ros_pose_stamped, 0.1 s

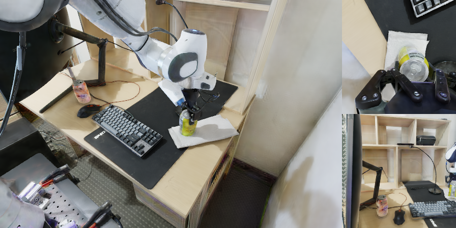R 611 -172 106, -1 0 -100, 50 87 0, 64. Camera 96 -457 623, 62 44 -65, 58 -81 0
pose: {position: {x: 0.6111, y: -0.1725, z: 0.1064}, orientation: {x: -0.256, y: -0.967, z: 0.000, w: 0.003}}
gripper: {position: 0.0640}

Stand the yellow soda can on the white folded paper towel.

pose: {position: {x: 0.6119, y: -0.1724, z: 0.1007}, orientation: {x: -0.258, y: -0.966, z: 0.001, w: 0.002}}
gripper: {position: 0.0631}
